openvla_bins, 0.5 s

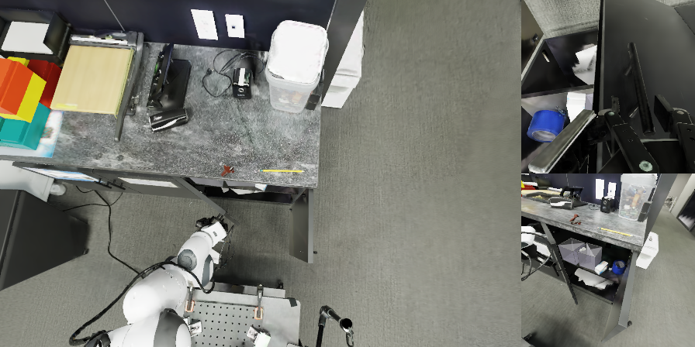R -193 210 1183, 13 -21 97, -96 -26 7, 40. Camera 1039, 0 -25 -97

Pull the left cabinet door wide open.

127 127 127 128 129 128 120
